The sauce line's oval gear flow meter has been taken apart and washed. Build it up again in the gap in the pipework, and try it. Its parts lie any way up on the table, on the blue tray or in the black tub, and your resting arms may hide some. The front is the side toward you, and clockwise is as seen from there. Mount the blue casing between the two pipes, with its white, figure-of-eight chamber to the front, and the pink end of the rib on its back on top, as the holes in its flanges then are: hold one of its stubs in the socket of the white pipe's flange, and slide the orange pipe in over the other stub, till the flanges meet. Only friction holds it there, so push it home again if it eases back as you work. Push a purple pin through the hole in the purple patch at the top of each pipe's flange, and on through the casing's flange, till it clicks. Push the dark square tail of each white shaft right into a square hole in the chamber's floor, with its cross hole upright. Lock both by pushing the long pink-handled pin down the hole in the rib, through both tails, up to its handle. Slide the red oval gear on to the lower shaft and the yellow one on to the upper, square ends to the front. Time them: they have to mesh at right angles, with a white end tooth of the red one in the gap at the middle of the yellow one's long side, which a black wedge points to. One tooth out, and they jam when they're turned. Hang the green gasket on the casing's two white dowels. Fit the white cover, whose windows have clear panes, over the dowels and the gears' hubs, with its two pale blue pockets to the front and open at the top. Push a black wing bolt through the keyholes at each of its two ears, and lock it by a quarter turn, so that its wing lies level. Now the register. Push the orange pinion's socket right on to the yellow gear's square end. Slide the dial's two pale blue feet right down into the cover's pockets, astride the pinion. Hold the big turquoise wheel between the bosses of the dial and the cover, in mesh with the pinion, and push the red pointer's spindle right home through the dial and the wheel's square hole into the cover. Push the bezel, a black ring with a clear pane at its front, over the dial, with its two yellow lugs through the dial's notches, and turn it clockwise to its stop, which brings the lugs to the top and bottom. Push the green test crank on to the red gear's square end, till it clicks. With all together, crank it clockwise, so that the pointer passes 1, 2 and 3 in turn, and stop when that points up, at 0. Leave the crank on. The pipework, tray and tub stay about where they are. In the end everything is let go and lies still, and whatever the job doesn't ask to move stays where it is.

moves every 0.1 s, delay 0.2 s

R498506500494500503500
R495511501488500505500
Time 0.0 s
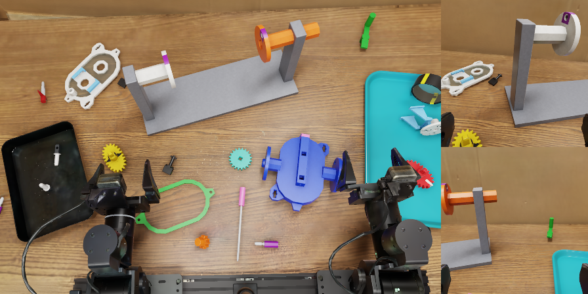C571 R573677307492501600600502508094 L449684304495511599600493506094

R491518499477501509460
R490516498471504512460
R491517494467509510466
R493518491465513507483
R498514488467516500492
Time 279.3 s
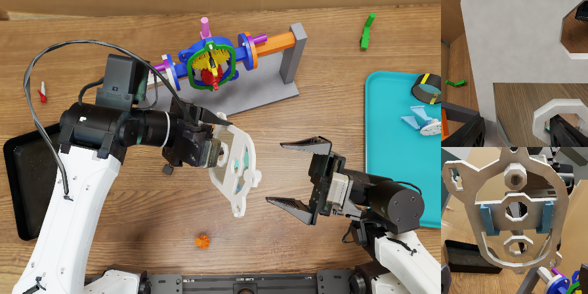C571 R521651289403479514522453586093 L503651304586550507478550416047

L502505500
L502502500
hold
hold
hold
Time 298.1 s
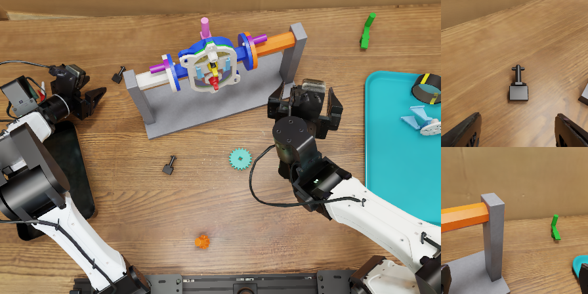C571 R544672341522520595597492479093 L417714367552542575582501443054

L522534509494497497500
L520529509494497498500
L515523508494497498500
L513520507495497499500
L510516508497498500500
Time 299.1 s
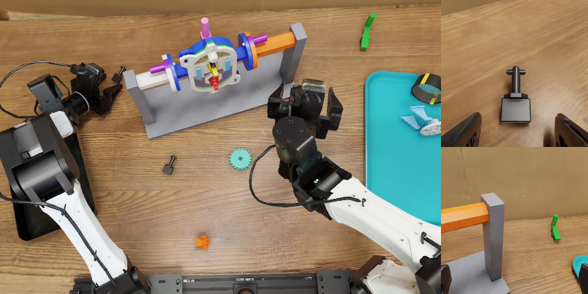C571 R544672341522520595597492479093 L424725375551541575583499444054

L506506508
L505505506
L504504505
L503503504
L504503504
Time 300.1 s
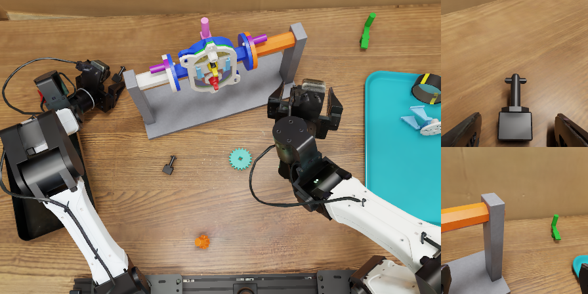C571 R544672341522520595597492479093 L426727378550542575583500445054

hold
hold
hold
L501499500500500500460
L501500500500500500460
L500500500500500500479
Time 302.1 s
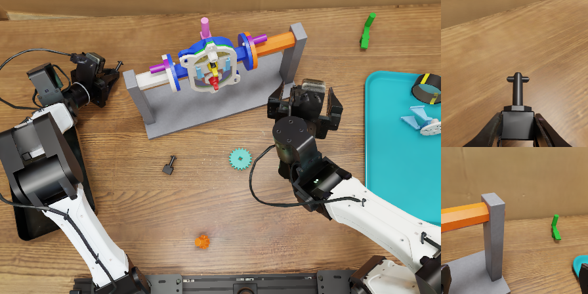C571 R544672341522520595597492479093 L427714377550544575584497446023

L534412491503502496490
L532409488504501496490
L530407485505500496490
L531407480506500496490
L532409476506500496490
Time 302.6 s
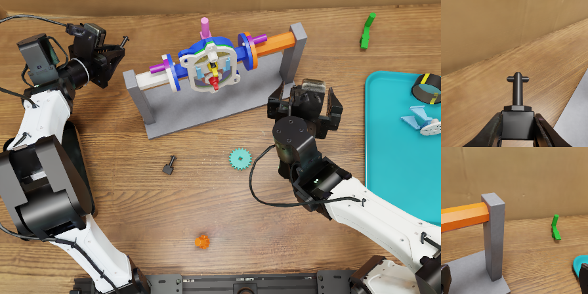C571 R544672341522520595597492479093 L440685373555541573582492443023

L533412470505500496490
L532415466505500496490
L532420460504500495490
L532424457504500494490
L535443459499495489490
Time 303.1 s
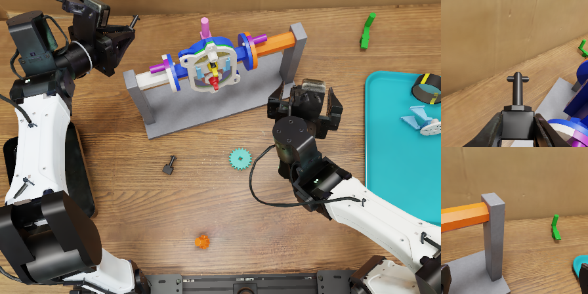C571 R544672341522520595597492479093 L454655363559536572580488441023

L538461463494491483490
L540491467486485474490
L537517471478480466490
L532530472473478460490
L526531472472476456490
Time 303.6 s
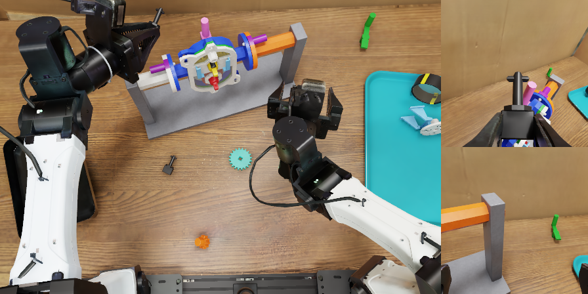C571 R544672341522520595597492479093 L470636350562526575579478443023

L519526469475477454490
L515523467476478453490
L508525470477481452490
L504526474479483452490
L495535488481486455490
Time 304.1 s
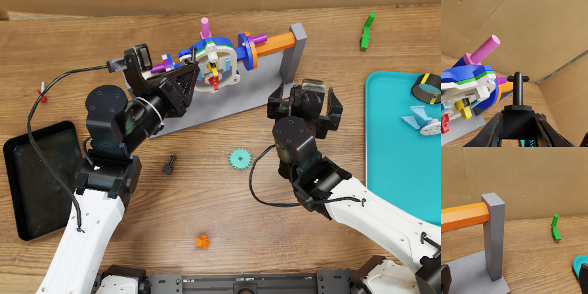C571 R544672341522520595597492479093 L487647337558516580562428470023

L490541500483490458490
L484543511484493465490
L484547517484497472490
L485533516488498482490
L487522513491499490490
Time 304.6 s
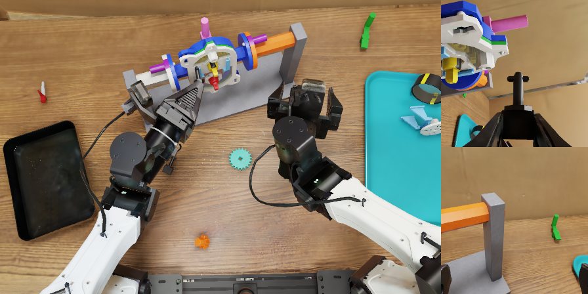C571 R544672341522520595597492479093 L489657333552496586512401488023

L492510505495500495490
L494504501
L495500499
L495499499
L494500499
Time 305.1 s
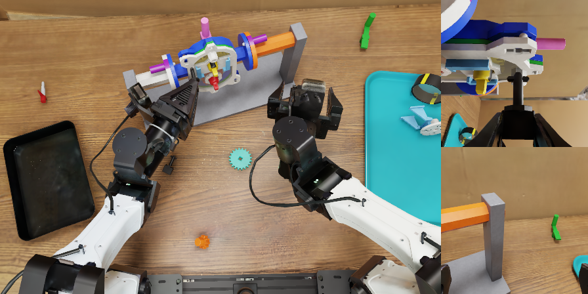C571 R544672341522520595597492479093 L486664338550498587500400498023

L494499499
L496500499
L498500498
L499500498
L499500498
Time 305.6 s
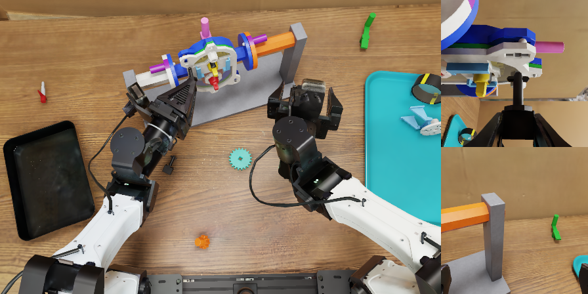C571 R544672341522520595597492479093 L485664338550498587499400498023

L499500498
hold
hold
hold
hold
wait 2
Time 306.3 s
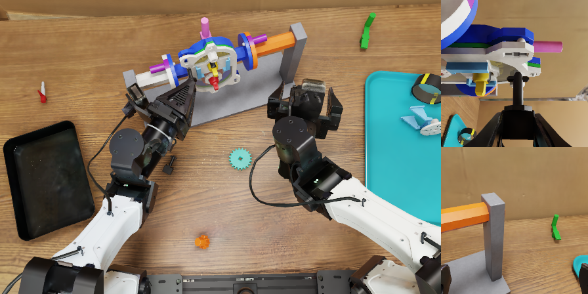C571 R544672341522520595597492479093 L485664338550497587499400498023

L501501501
L501501502500499501490
L501501505500498501490
L501501508500496502490
L500501509500496502490
L499501510500495502490
L501501509500497502490
L502500509
L503499508
L503498507
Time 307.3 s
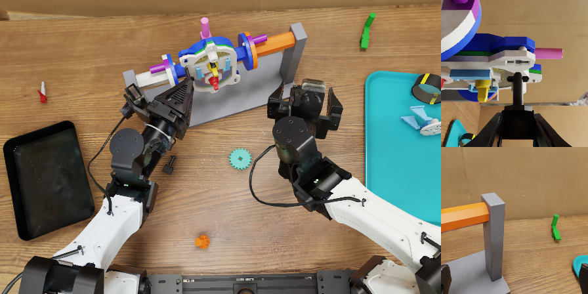C571 R544672341522520595597492479093 L484664338547498588500400498023

L503498507
L503498507
L504497506
L503495504
L501497502
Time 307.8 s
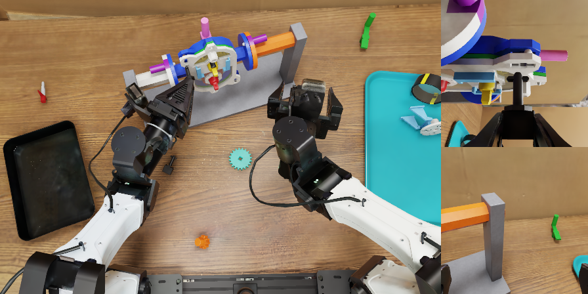C571 R544672341522520595597492479093 L484665340546499589501400499023

hold
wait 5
L500500501500499500490
L500500502
L500500502500498500490
L500500502
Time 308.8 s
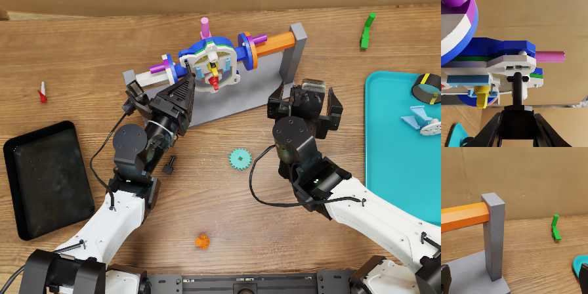C571 R544672341522520595597492479093 L484664340546499589501400498023

L499499503499497500490
L499499503499497501490
L499499503500497501490
L498498503501497501490
L498498503501497501490
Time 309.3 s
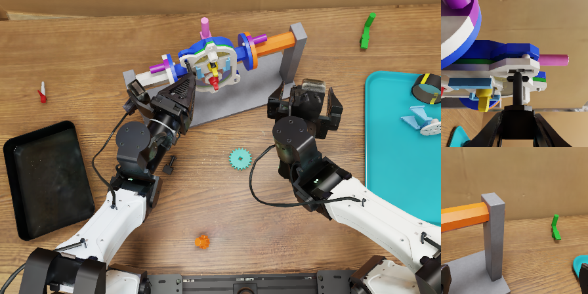C571 R544672341522520595597492479093 L485665341543500590502400499023

L498499503500497501490
L499499503500497500490
L499500502
L499500502500498500490
hold
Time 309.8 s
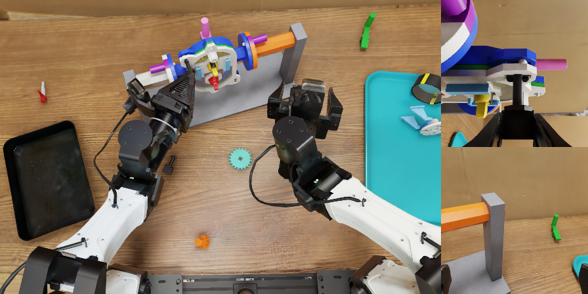C571 R544672341522520595597492479093 L484664343541500591503400499023

hold
hold
hold
L497499502
L495499503501499500490
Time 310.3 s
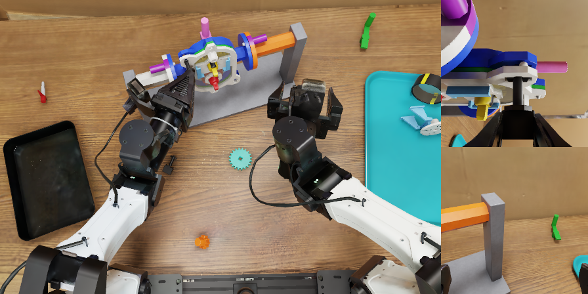C571 R544672341522520595597492479093 L484664343539500592503400499023

L492499507
L491499509501498500490
L491499512
L491499512
L492499510
L491499508
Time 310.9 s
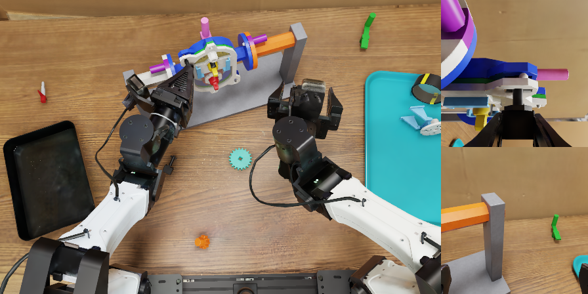C571 R544672341522520595597492479093 L483664346538500592503400499023

L490499507500499500490
L488499508500497500490
L490499506
L488499505501497500490
L487499506501496500490
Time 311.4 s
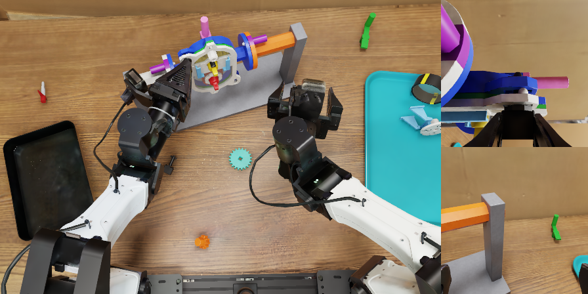C571 R544672341522520595597492479093 L482664348538500592503400499023

L487499506500496500490
L487499505500496500490
L487499505500496500490
L487499505500496500490
L487499505500496500490
L487499505500496500490
L487499505501495500490
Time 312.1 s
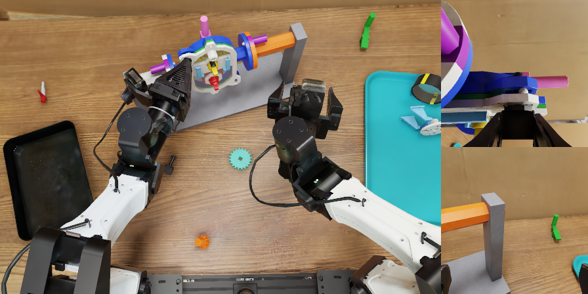C571 R544672341522520595597492479093 L482664349539500592503400498023

L488499505501495500490
L488499505500495500490
L489500505500494500490
L489499504500494500490
L489500504500494500490
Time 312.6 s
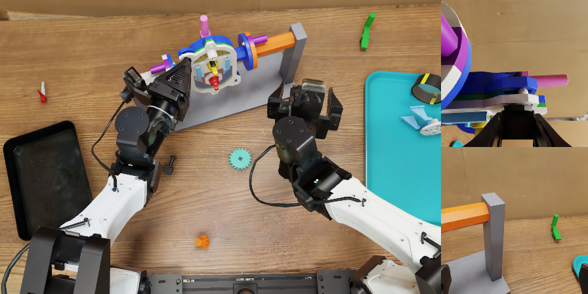C571 R544672341522520595597492479093 L482664349540500592503400498023

L489500504500494500490
L489500504500494500490
L489499504500494500490
L489500504500494500490
L489500504500494500490
L489500504500494500490
L491499504500495502490
L493499503499495504490
L494499503496495508490
L494499503495495511490
L495499503495496514490
L496499503495496515490
L497499502496496516490
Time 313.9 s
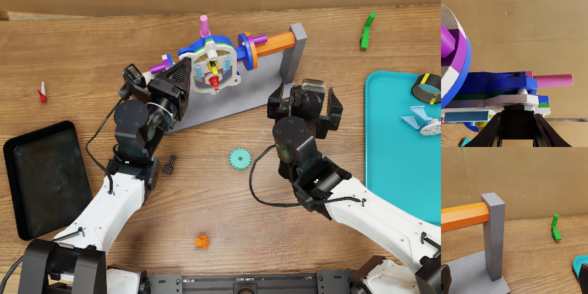C571 R544672341522520595597492479093 L482664349540508591510401504023

L497499502496496516490
L497500502497496517490
L497500502497496517490
L497500502498497518490
L497500502498497518490
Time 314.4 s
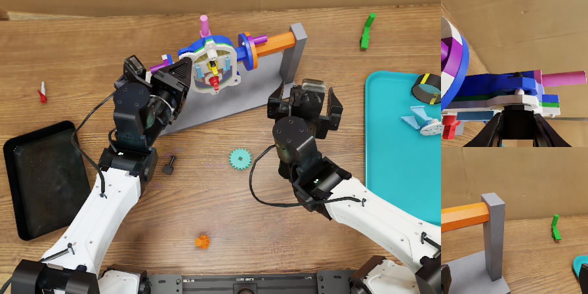C571 R544672341522520595597492479093 L482663349538524589528405513023

L498500502498497518490
L498500502498497518490
L498500502498497518490
L498500502498497518490
L498500502498497518490
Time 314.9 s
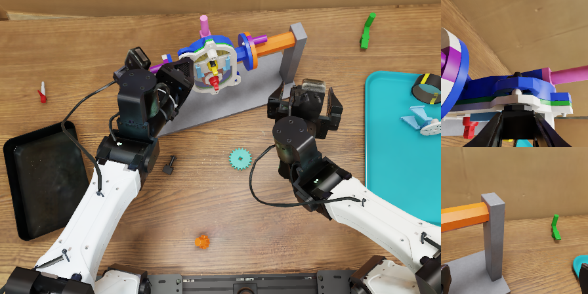C571 R544672341522520595597492479093 L482663349532537587548414519023

L498500502498498518490
L497500502498498518490
L497500502498498518490
L498500502498498518490
L498500502498498519490
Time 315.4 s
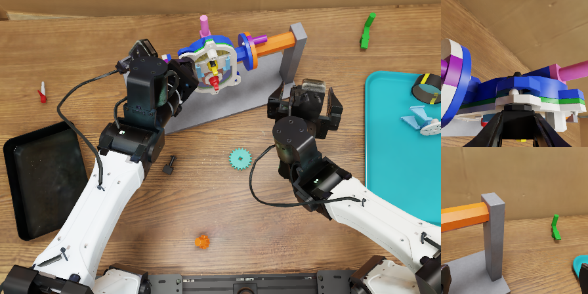C571 R544672341522520595597492479093 L482664349524548584564427523023

L498500502498498519490
L498500502498498519490
L497500502498498518490
L497500502498498518490
L497500502498498518490
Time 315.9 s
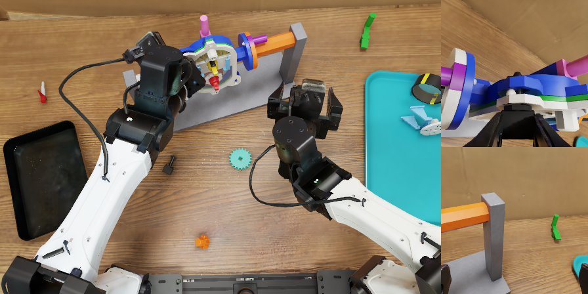C571 R544672341522520595597492479093 L482664349514557581579444526023

L497500502497498519490
L497500502497498519490
L497500502498498519490
L497500502498498518490
L497500502498498518490
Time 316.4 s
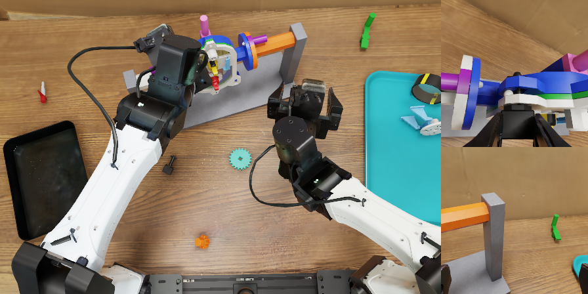C571 R544672341522520595597492479093 L482664349502564577589464529023

L497500501498498519490
L497500501498498519490
L497500501498499519490
L498500501498499518490
L498500501498499515490
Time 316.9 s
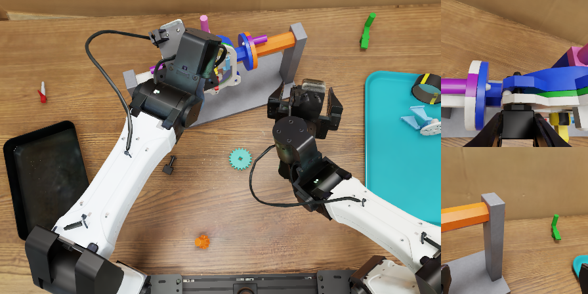C571 R544672341522520595597492479093 L482664349488568573594485529023

L497499501499498513490
L498499501501498509490
L498499501502498506490
L498500501502498505490
L498500501502498504490
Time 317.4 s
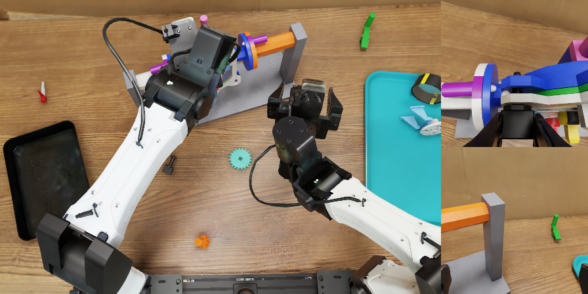C571 R544672341522520595597492479093 L482664349480568570596499529023

L498500501502498504490
L497500501501498503490
L497499501
L498499501
L498499501
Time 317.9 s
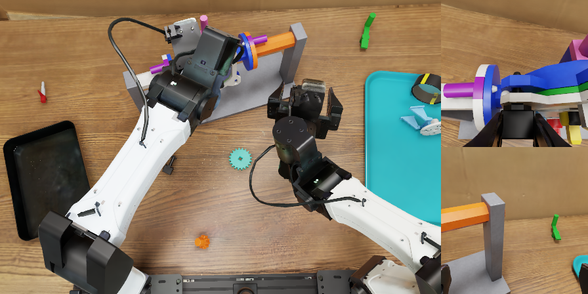C571 R544672341522520595597492479093 L482664349477567570596502529023

L498499501
L498499501
L498499501
L498499501
L499499500500500500523
L501500500500500500523
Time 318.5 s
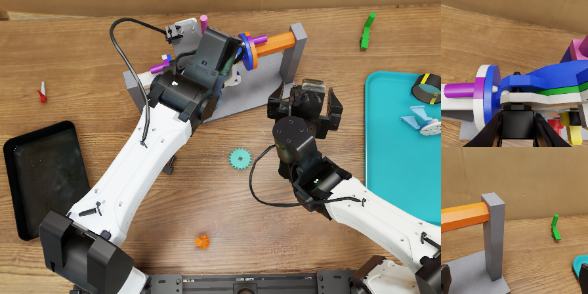C571 R544672341522520595597492479093 L482664349476567570595502530023

L503501499499501499514
L510503498498503496500
L511501496498503496500
L511499493498503496500
L513494488499503496500
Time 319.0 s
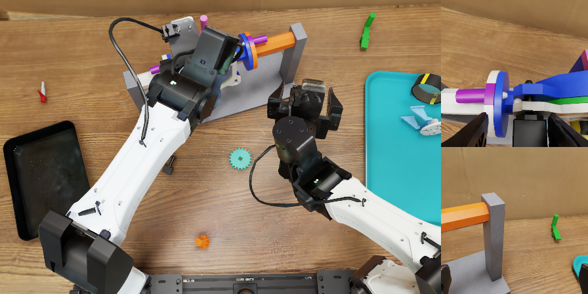C571 R544672341522520595597492479093 L480663349472565571594505532044

L516489482499503496500
L519481474499504495500
L520474467499503494500
L516480462497507493500
L513487461496511491500
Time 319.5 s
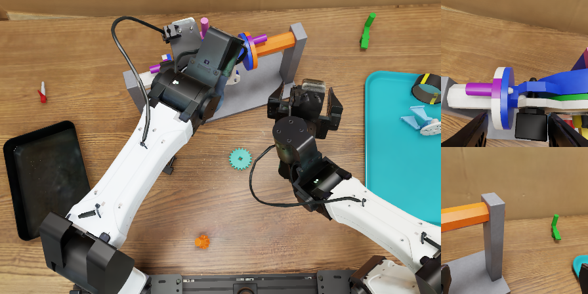C571 R544672341522520595597492479093 L479661346468565569594510534044

L502513457490518491509
L496544452482525493509
L494567453477531495505
L495576455476535495500
L497578456478537493500
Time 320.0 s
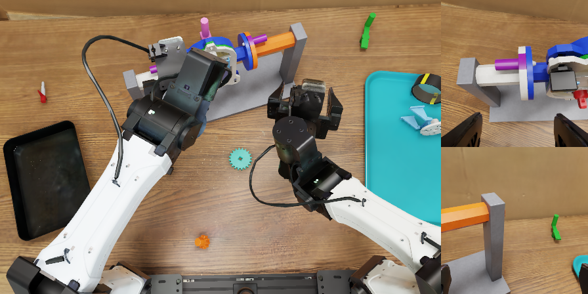C571 R544672341522520595597492479093 L473661334474568569596511526053

L498578457480538491500
L502576454484539490500
L506575452487540488500
L512571447491541487500
L517566446495541486500
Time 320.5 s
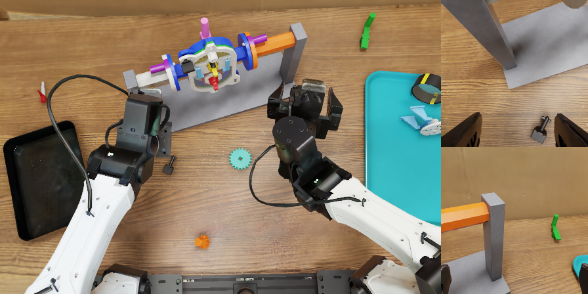C571 R544672341522520595597492479093 L460687324488580559599514500053

L525551452497537485500
L530537460499532485500
L533519475501525486500
L533509482501519487500
L531503487501515487500
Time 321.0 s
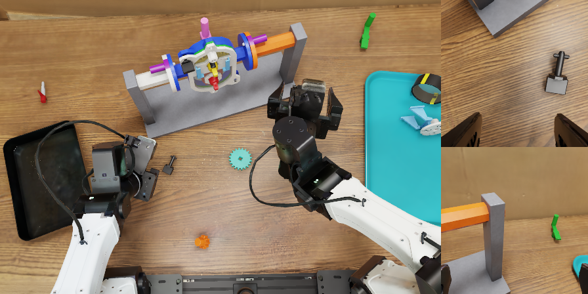C571 R544672341522520595597492479093 L452711308507585552595510470053

L528502488500512488500
L527503488499510488500
L527503488499509488500
L525502490499509488500
L521500493499507490500
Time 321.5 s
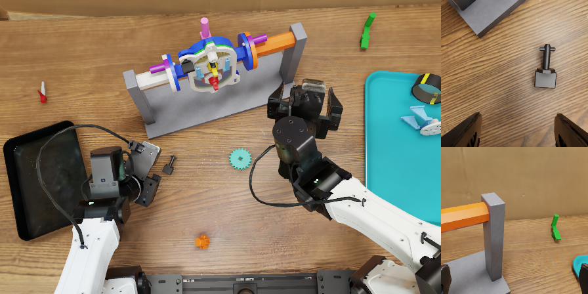C571 R544672341522520595597492479093 L455713306514584552592509461053

L517499495500506491500
L513499496500504493500
L510500497499503495500
L506500499499502497500
L503500500
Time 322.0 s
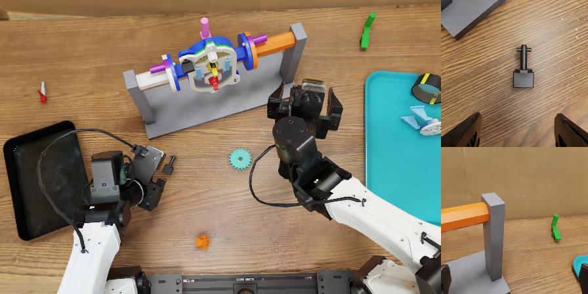C571 R544672341522520595597492479093 L459713304523582551590501457053

hold
hold
hold
hold
hold
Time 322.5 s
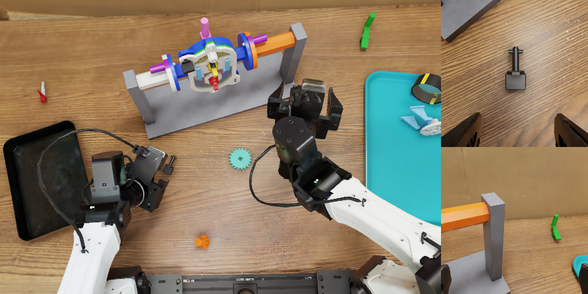C571 R544672341522520595597492479093 L460713303526582551589499455053

hold
hold
L501504504500500501500
L504509508499500502500
L505517513498499503500
L504521514498498503500
